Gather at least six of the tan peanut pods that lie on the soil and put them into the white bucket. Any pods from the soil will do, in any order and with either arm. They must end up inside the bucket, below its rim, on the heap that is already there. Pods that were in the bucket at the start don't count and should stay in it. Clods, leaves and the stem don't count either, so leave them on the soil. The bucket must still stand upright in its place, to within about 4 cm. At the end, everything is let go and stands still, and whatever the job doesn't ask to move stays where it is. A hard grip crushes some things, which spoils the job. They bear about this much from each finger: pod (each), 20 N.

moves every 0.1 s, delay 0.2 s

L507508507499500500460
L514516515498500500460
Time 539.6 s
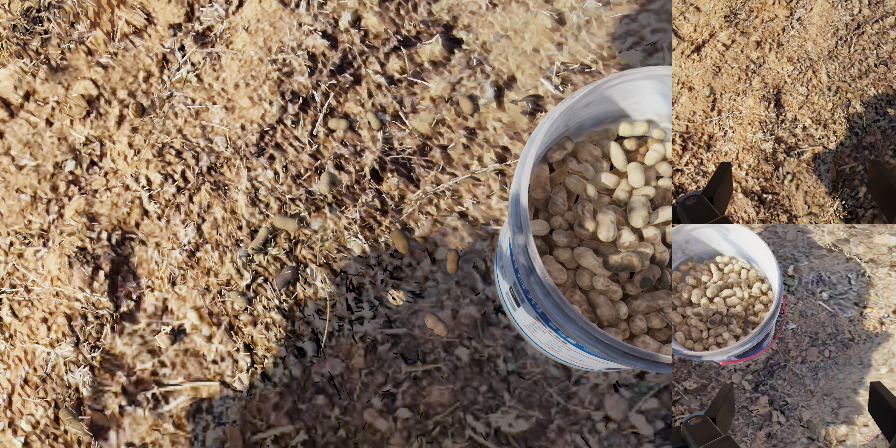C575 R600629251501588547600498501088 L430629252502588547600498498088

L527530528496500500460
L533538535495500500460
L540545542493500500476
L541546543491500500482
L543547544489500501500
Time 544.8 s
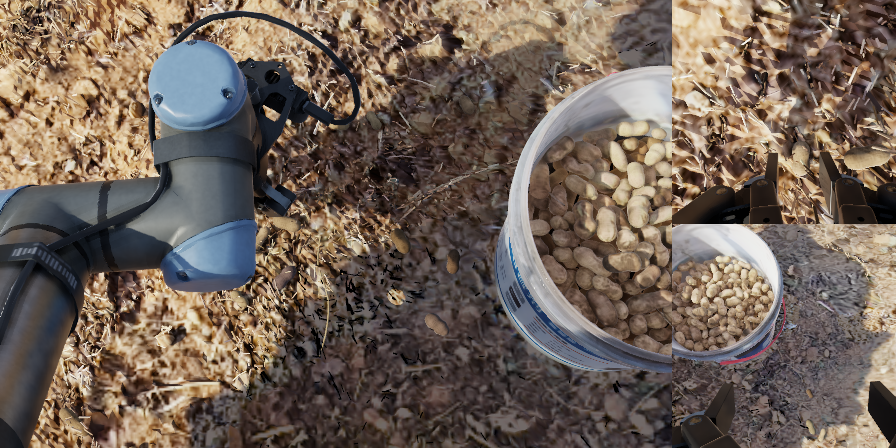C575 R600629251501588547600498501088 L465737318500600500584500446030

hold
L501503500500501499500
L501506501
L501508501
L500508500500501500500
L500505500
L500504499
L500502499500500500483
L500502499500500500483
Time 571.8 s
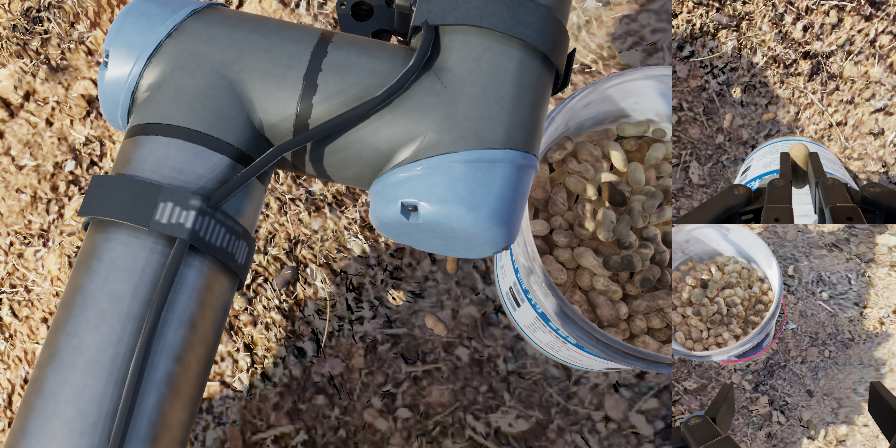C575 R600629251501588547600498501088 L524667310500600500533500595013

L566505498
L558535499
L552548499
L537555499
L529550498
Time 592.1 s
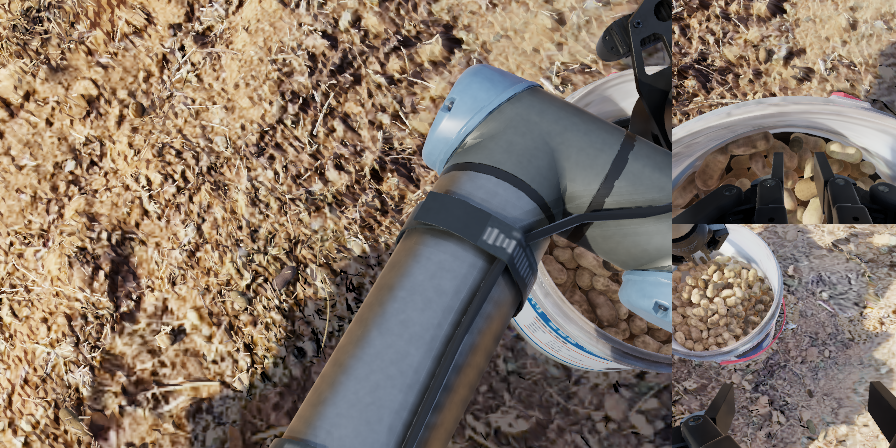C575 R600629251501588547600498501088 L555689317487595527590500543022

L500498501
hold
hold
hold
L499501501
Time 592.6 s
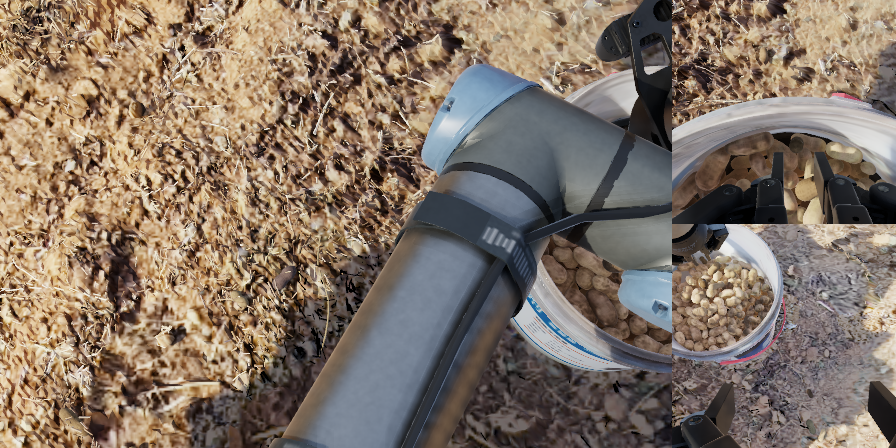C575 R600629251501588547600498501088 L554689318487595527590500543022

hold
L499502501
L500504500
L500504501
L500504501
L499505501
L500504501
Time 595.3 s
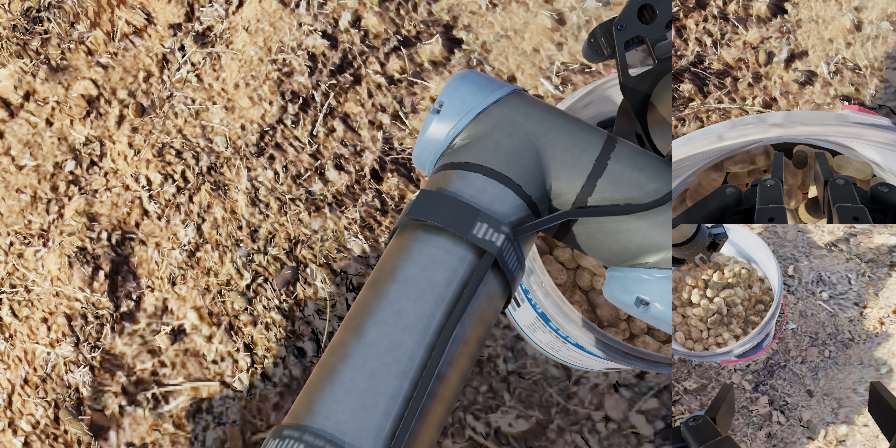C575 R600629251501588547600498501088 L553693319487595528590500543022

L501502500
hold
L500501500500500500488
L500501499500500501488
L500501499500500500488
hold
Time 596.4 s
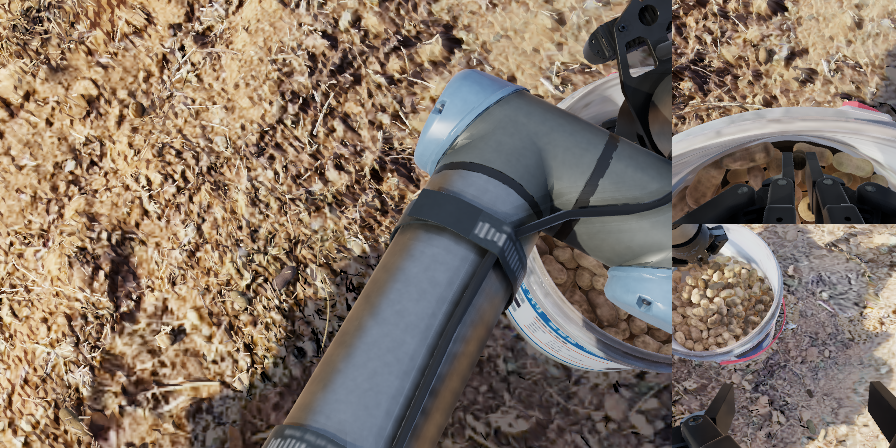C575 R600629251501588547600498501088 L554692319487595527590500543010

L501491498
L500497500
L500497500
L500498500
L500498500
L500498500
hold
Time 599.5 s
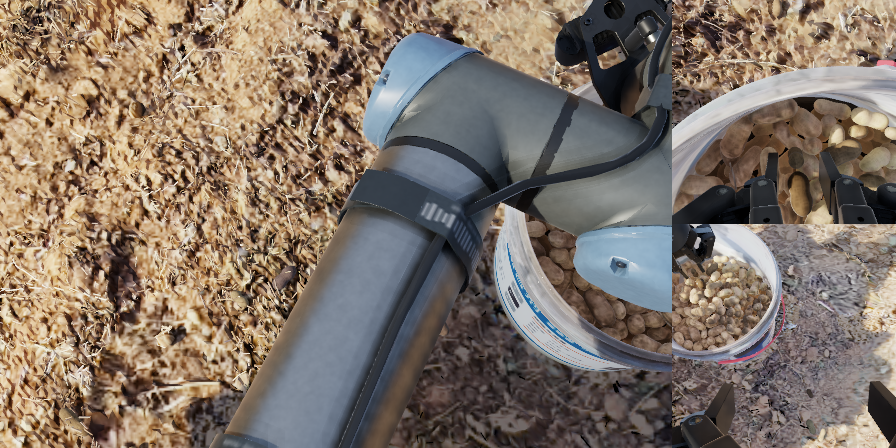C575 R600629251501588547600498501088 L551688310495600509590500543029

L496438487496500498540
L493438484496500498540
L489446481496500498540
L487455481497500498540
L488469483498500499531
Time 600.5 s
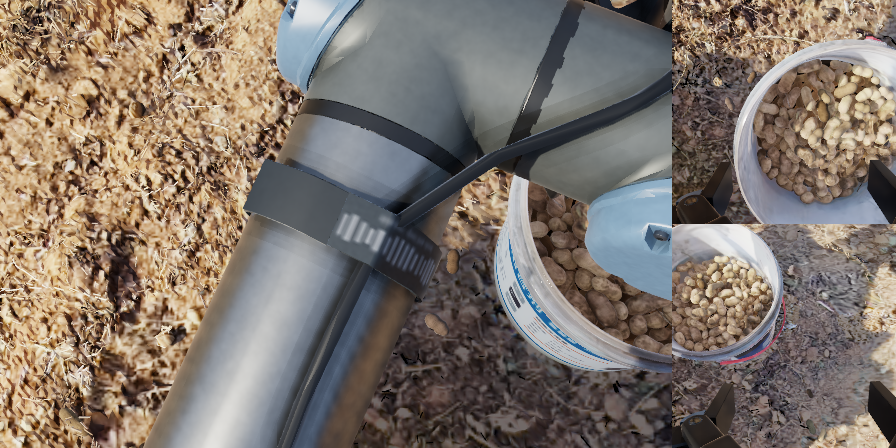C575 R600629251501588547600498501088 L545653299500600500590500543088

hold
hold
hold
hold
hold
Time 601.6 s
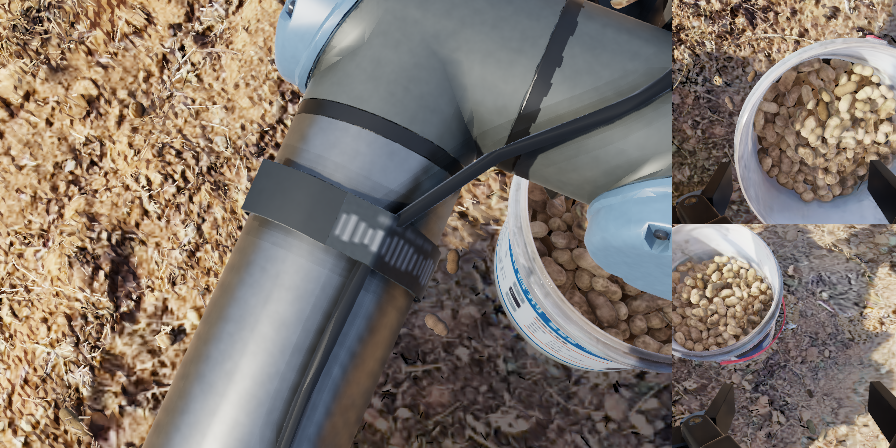C575 R600629251501588547600498501088 L545653299500600500590500543088

done
